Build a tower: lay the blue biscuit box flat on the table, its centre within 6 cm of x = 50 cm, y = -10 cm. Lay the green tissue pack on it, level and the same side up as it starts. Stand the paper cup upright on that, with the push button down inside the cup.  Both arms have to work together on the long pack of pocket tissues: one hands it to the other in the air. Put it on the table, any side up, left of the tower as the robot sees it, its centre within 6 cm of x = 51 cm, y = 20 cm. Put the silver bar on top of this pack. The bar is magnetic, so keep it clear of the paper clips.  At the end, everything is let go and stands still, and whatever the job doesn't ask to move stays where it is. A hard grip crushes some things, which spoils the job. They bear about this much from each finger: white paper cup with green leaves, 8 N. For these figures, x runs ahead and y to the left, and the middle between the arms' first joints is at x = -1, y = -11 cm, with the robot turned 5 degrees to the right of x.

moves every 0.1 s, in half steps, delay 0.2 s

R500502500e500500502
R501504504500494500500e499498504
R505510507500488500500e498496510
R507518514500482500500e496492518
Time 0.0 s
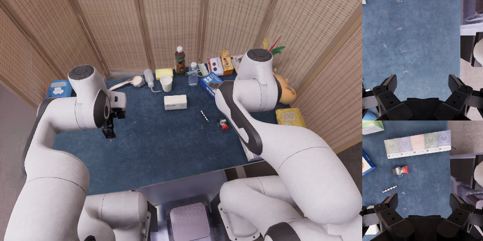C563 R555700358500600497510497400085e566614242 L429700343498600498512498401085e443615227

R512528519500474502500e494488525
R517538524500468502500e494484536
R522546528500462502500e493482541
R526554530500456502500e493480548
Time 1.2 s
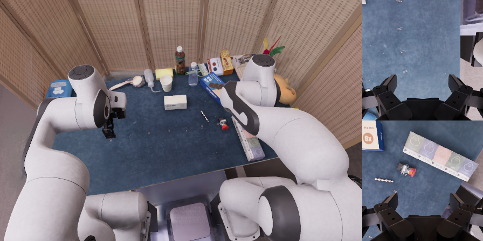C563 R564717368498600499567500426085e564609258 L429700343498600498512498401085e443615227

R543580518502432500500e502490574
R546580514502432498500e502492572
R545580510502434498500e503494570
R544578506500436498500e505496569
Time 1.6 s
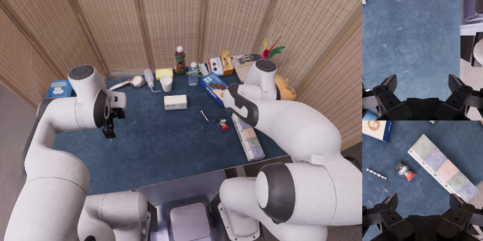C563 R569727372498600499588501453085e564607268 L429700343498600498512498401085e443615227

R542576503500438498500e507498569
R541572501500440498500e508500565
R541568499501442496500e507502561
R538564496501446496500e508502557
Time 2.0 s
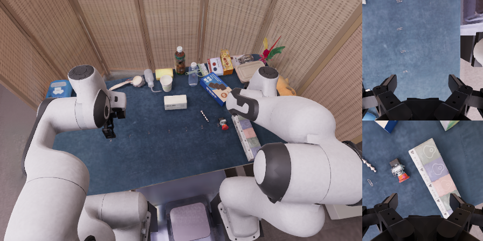C563 R575737373498600499598502482085e564607277 L429700343498600498512498401085e443615227

R536558496501450496500e509504553
R532552493500454498500e508504547
R528546492500460498500e507504541
R524540493500468498500e507504534
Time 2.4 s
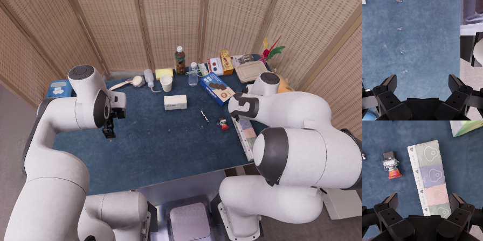C563 R579745373499600499600501507085e565607284 L429700343498600498512498401085e443615227

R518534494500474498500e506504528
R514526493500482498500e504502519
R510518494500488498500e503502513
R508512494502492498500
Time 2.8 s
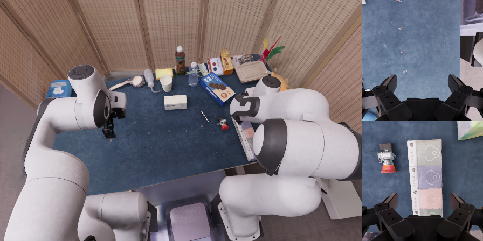C563 R582749372499600499598501520085e566608288 L429700343498600498512498401085e443615227

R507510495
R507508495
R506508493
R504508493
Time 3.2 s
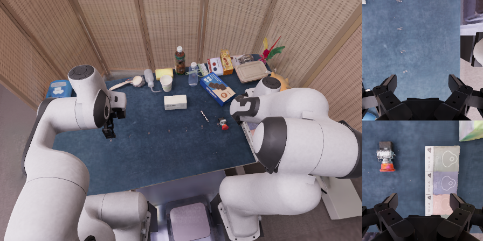C563 R582749372499600500598501522085e566608289 L429700343498600498512498401085e443615227

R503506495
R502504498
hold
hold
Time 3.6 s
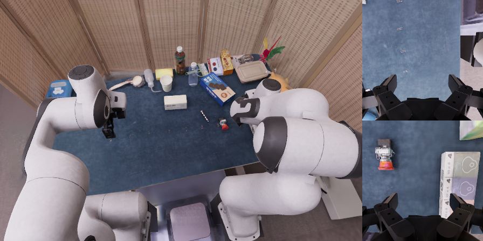C563 R583750371500600500597500523085e566608289 L429700343498600498512498401085e443615227

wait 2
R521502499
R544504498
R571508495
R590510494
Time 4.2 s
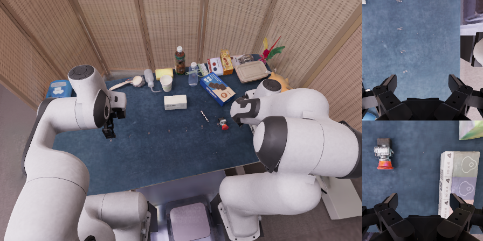C563 R584750371500600500597500524085e567608289 L429700343498600498512498401085e443615227

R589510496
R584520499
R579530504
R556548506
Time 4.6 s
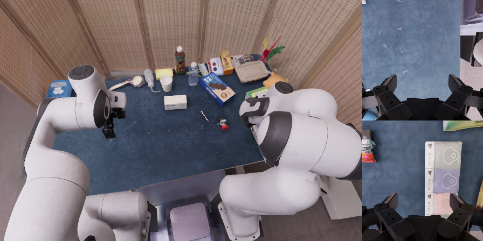C563 R597752369500600501597500523085e569608291 L429700343498600498512498401085e443615227

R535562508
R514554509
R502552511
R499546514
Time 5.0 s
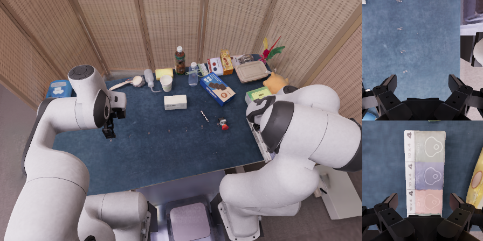C563 R605759368501600500597499524085e572610298 L429700343498600498512498401085e443615227

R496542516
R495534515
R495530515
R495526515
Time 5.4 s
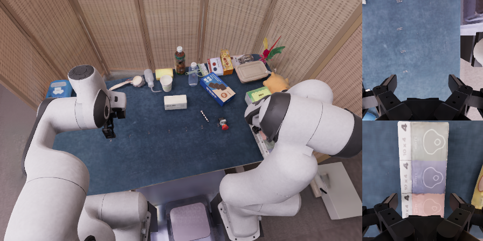C563 R605765368501600500597499525085e573613305 L429700343498600498512498401085e443615227

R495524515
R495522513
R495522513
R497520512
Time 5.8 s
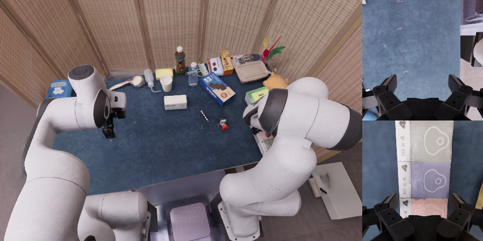C563 R605768368501600500597499525085e574614309 L429700343498600498512498401085e443615227

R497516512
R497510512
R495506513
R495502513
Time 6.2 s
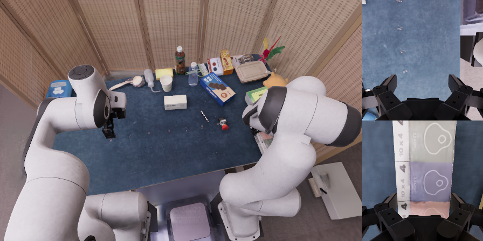C563 R605771368501600499597499525085e574615311 L429700343498600498512498401085e443615227

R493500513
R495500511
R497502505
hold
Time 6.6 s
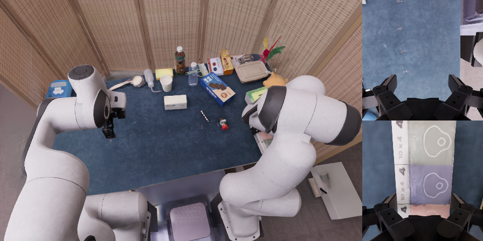C563 R605771369501600500597499524085e574616312 L429700343498600498512498401085e443615227

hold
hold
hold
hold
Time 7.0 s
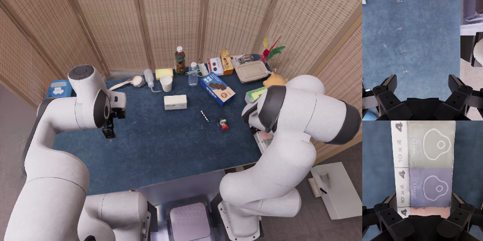C563 R605771369500600500597500523085e574616312 L429700343498600498512498401085e443615227

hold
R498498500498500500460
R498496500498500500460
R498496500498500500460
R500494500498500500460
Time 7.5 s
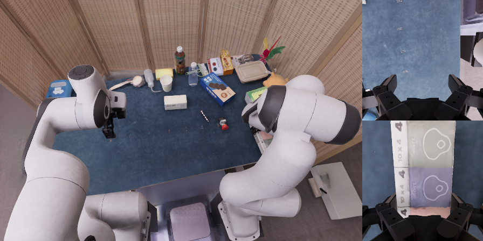C563 R605771369500600500597500523072e574616312 L429700343498600498512498401085e443615227

R498494500498498500460
R498492498500498500460
R498468498500498500460 L511504505497492497500
R498444498500498500460 L524508510494486492500
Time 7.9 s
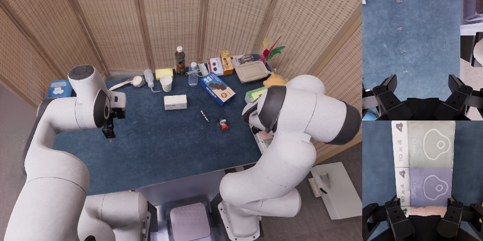C563 R605771370500600500597500523062e574616312 L429700343498600498512498401085e443615227

R492416498 L539514517488476489500
R485394501500502500490 L550518522485472486500
R479388501502504502490 L552520524483472486500
R456394502503506507490 L553522526481470485500
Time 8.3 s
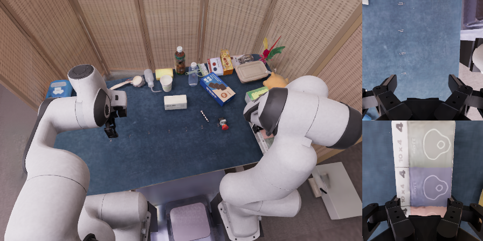C563 R605765370499600499597502524062e573613306 L432701344502600496520496402085e443614230

R440404503502506509490 L555520527479470485500
R428416502502508511490 L556520525479468485500
R413434503501510515490 L556518525479468485500
R401450504500512518490 L556518525479468485500
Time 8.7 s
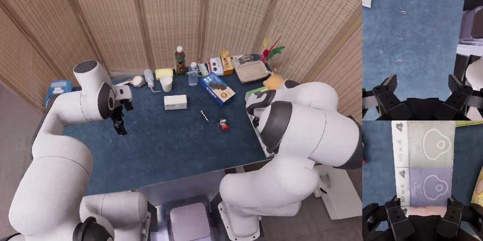C563 R599751372494600499597506523062e570609295 L439703347510599491533488406085e442611237

R396462505500514520490 L556518525481470485500
R394470507500514520490 L556518525481470485500
R395474509500514520490 L556520525479470485500
R397474510500514520490 L556520525479468483500
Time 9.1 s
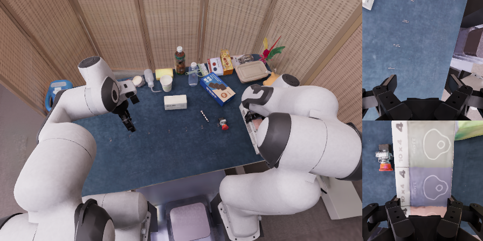C563 R585746374484599499597516518062e568608289 L446706351519597486545479413085e442609245

R397474512500514520490 L556520525479468483500
R397472512499514522490 L557520527479468485500
R398472514499514522490 L555518527481470485500
R400472514499514522490 L557518527481470485500
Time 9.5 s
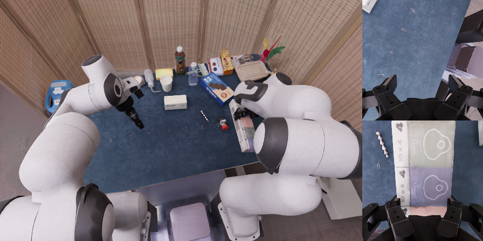C563 R570744375473596499596526513062e566608288 L453708354529594483556468423085e441608252

R400472516500514520490 L557518527481470485500
R400472516500514520490 L557520527481470485500
R398472516500514520490 L557522529481468485500
R398472514499514522490 L557522531483468486500
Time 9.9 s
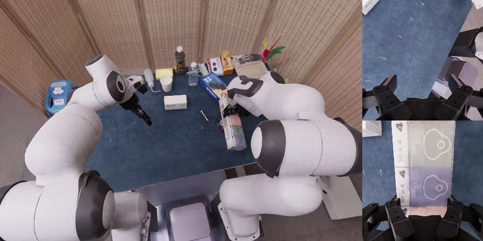C563 R555742378463593501593537508062e565608288 L461710357539590480563459435085e441607258

R400474514497514522490 L554522533483468486500
R402474515497514522490 L554524533485468486500
R402476517497514522490 L556524533483468486500
R402480517497514522490 L554524533485468486500
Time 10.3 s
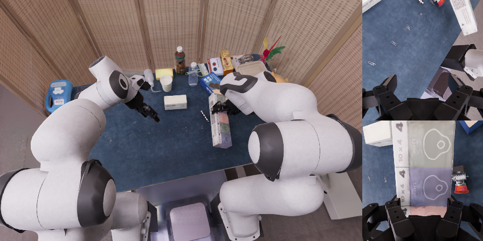C563 R540739380452588503588547503062e563608288 L468712360548585480569449448085e440607264

R401482519495514521490 L556524533483468486500
R401484519495512521490 L556524533483468486500
R403484519496512520490 L555524531483470486500
R409486521498512520490 L553524530485470486500
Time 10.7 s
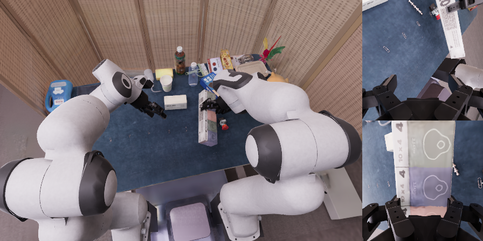C563 R526736382443582506582557498062e561608290 L475715363557580483572441463085e440607268

R418486518498510518490 L547522529486474489500
R432490518499508514490 L541520526488476491500
R446492514499506512490 L536516522490480492500
R456494513498506510490 L531514519491482494500
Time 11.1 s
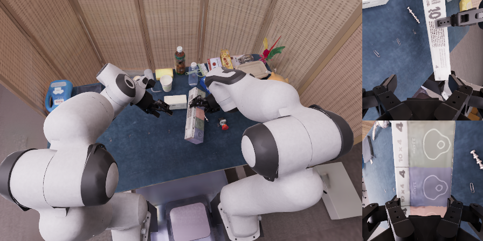C563 R513734384436576508576565493062e559608292 L481717366564575486571434476085e440607272

R465494511498504508490 L525514518491486494500
R471494510499504506490 L521512515493488496500
R474494508501504506490 L519512515493490496500
R476494507501504506490 L519512515495490497500
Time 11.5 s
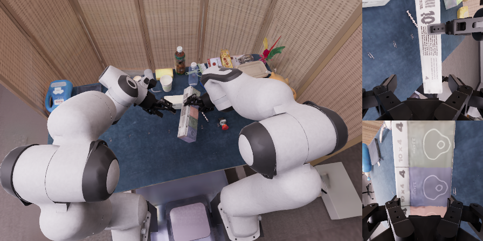C563 R507733386433573509573568491062e558609294 L484718368568573488571431483085e440608274

R476494507501504504490 L521512515495490497500
R476496507499502504490 L522512513495490497500
R480496506 L518512512495492497500
R487498505 L514510509496494499500
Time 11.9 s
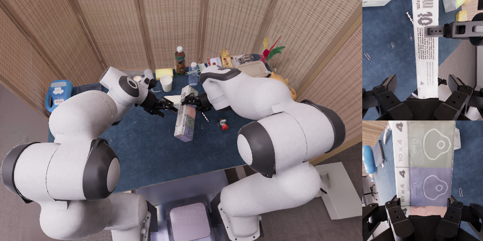C563 R504732386431572510571570490062e558609294 L486718369569571489570430487085e441608275

R493498505 L510510508
R495498503 L510508508
R495498503 L510508508
R495496503 L510508508
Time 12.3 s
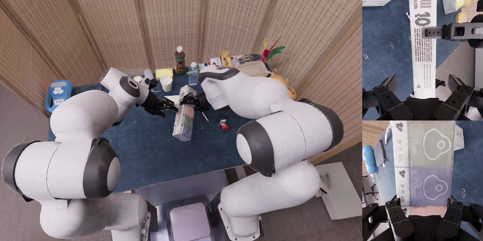C563 R503733386430571509571570490062e557609295 L486719369570571489570430488085e441608276

R495498503 L509508506
R498498502 L505506505
L503504505
hold
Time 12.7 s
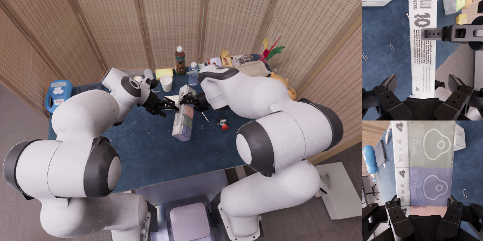C563 R502732387430571509570571490062e557609295 L488720370570571489570430490085e441608277

R504500501
hold
hold
hold
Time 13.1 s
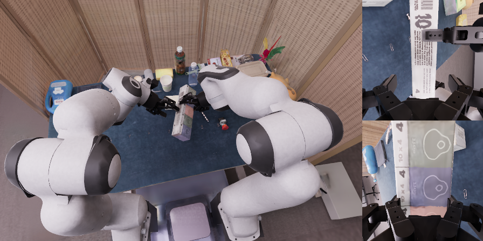C563 R502732387430571510570571490062e557609295 L488720370570571489570429490085e441608278

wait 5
L512512494
L526526494
L535538491
L537544490
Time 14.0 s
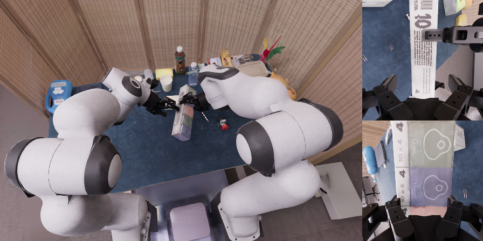C563 R502732387430571510570570489062e557609295 L489720370570571490570429490085e441608278

L531544489
L525538491
L516530493
L512526494
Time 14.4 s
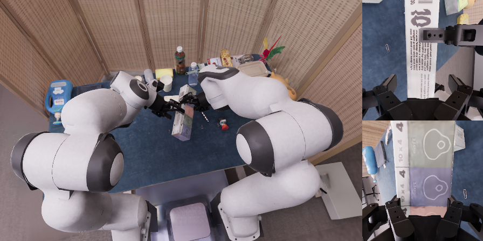C563 R502732387430571510570570489062e557609295 L495725369570571489570429491085e442609281

L510522494
L510522494
L512522492
L510520494
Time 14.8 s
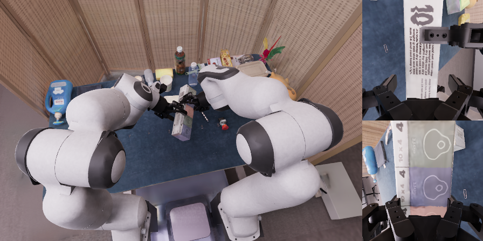C563 R502732387430571510570570489062e557609295 L497728369570571489570429492085e443609283

L506516493
L501514494
L497510495504502499460
L497510495504502499460
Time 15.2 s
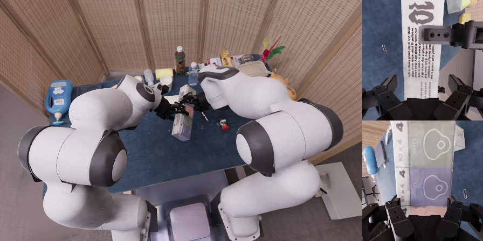C563 R502732387430571510570570489062e557609295 L499729369570571489570429492085e443610284

L497508495504502499460
L497508495502504498460
L497508495502504500460
L497506497502502500460
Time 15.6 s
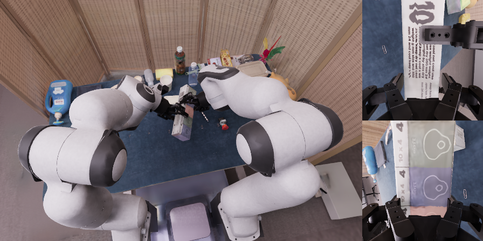C563 R502732387430571510570570489062e557609295 L499730369570571490570429491055e443610284

L498502498500502500460
L498502498500502500460
L498502498500500500460
L498502498500500500460
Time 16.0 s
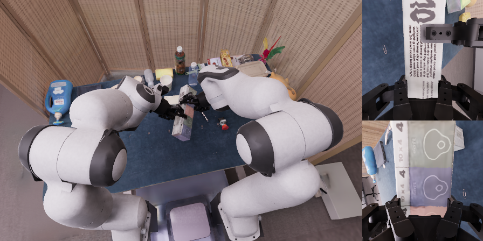C563 R502732387431571510570570489062e557609295 L498730369570571490570429490040e443610284

hold
hold
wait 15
R500498502502500502523
R500498502502502502523
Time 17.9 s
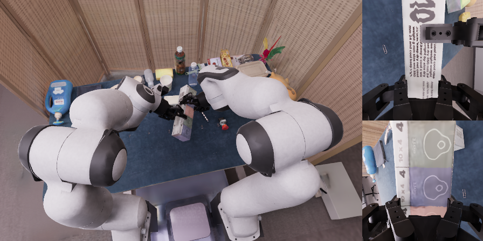C563 R502733387431571510571570490062e557609295 L498730368570571490570429490040e443610284

R500498502502502502523
R500498502502502502516
R503502503500502500507 L503496503
R503508503 L505492507
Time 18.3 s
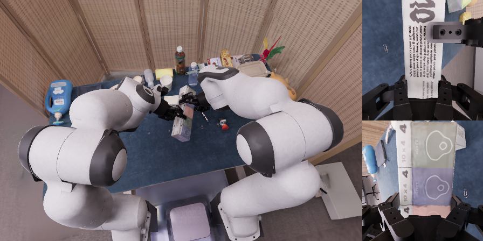C563 R502731387430571509570571490085e557609295 L498731368570571490570429491040e443610284

R503508503 L505492505
R503508503 L505492505
R504508501 L505492505
R504508501 L505492505
R504510501 L505492505
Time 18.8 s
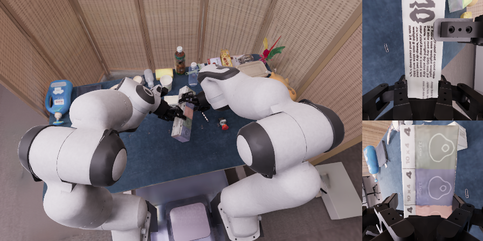C563 R502731387430570510570571490085e557609294 L498731368570571490570429491040e443610284

R504510501 L505494505
R523490497 L503494505
R541470493 L502496502
R565466494502492490500
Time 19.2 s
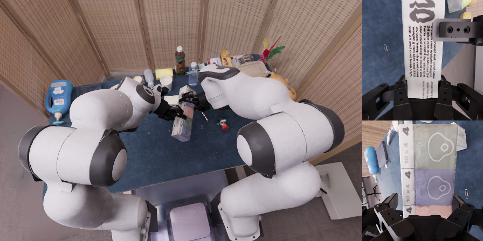C563 R502731387430570510570571489085e558609294 L498731368570571490570429490040e443610284

R582464490502484482500
R574494492505474470500
R559524495504470464500
R541550501505466458500 L473506502503508503490
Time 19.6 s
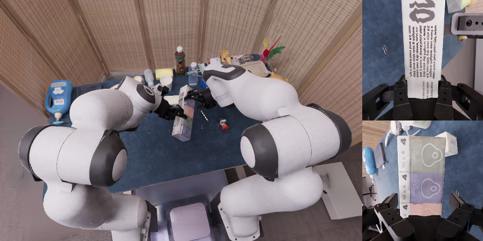C563 R512727389434575509575566494085e559608292 L498730368570571490570429490040e443610284

R534566512506464456500 L448510503506516508490
R528570521505466458460 L421516505512524511490
R523568524505470460460 L404520509514528511490
R521564525504472464460 L398522508514530511490
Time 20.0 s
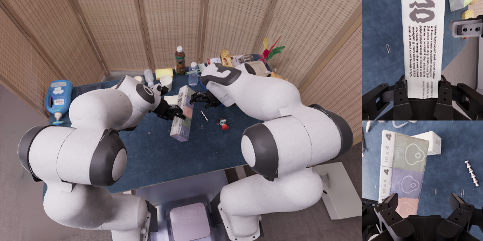C563 R518733388449586502586551509082e559609293 L494731368566574488572433485040e442610284

R521558525506474466466 L398524508514532511490
R519556527506474466475 L400524508514534511490
R519554527507474467485 L402524507516534512490
R517554526507474467494 L402524509516534512490
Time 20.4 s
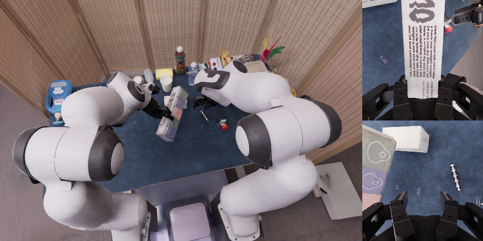C563 R522741390463593498591537520044e557610300 L479734370559580485574440471040e440610285

R517554524507474467500 L402526507514536511490
R517554524506474466500 L402526507514536511490
R517554524505476468500 L402526509514536511490
R519552527507476469500 L400526508514534511490
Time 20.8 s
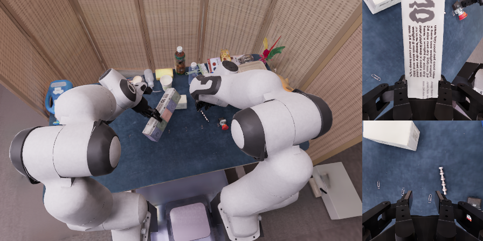C563 R525748392478597497592522532038e555612305 L464737371550585483573448456040e438610287

R521552527507476469500 L400526508513534513490
R517546526506478473500 L397526510515534514490
R513540523505482477500 L397528510515534514490
R511534523504484480500 L399528512517534514490
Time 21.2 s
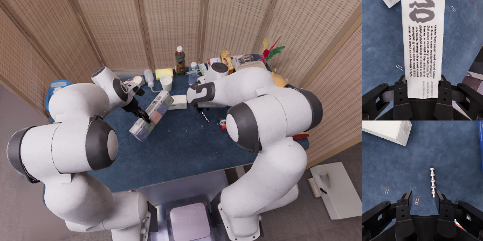C563 R528754394492600498590509542038e553615310 L450740371541590481569457442040e436611289

R508524520505488485500 L397530512517536514490
R506516518504492491500 L397530512515536514490
R503510513504494493500 L397530512515536514490
R503506513503496495500 L397530512515534514490
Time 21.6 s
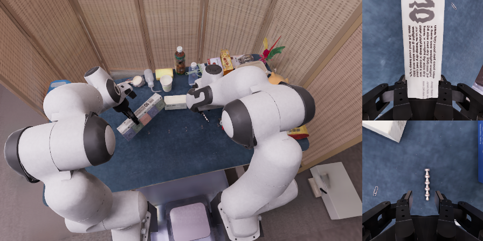C563 R529758395498600498588503547038e552616313 L435743373531594483562467429040e434612290

R504506511503496495500 L397530512515534516490
R502506511503496495500 L397530512515534516490
R500506508503496495500 L397530512515536516490
R499506506 L397530512515536514490
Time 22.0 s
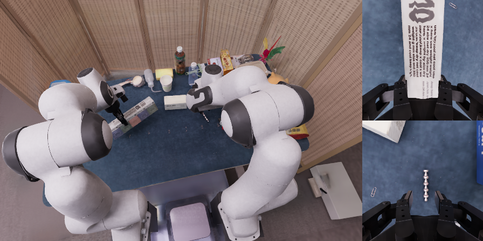C563 R529758396499600499588501548038e551617314 L420746374521597486553477418040e432613292

R499504504 L395530511515536514490
L395530511515536516490
L393528511515536516490
L397528510515534516490
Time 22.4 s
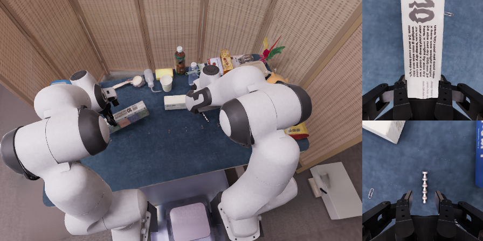C563 R529759397500600500587500549038e551617314 L406750375512599491541487410040e429614294

L426522508512526511490
L437530506508524510490
L448536505506522510490
L452538505506520510490
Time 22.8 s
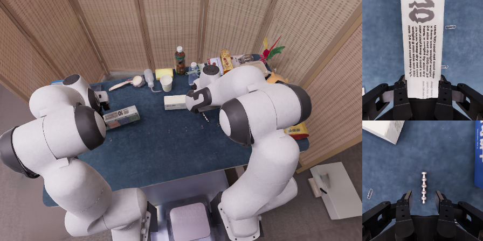C563 R529759397501600500587499549038e551617315 L394752376505600496531495405040e427615296

L454538504506518508490
L465530502505514505490
L473528502503512505490
L481526502502510502490
